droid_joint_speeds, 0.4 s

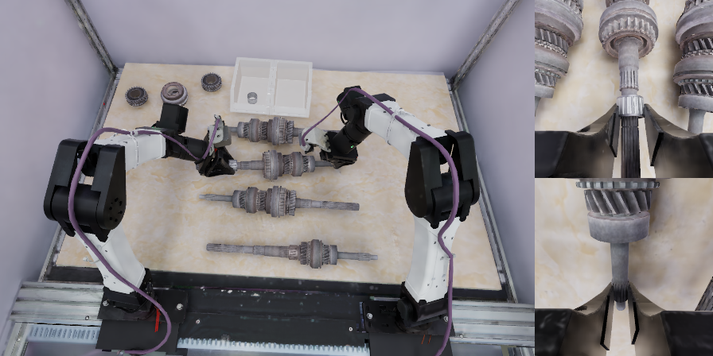R joints 16 123 94 -56 -20 -80, 400 -158 27, -3 36 -93, 99 13 2, 17. L joints -7 107 61 -18 59 59, 361 132 61, 11 -88 -46, -99 -14 3, 31. Camera -81 16 840, 46 2 -89, 4 -100 0

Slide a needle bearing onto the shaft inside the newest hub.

[0.00, 0.00, 0.00, 0.00, 0.00, 0.00, 1.00, -0.19, 0.03, 0.00, 0.21, -0.11, -0.22, 0.78]
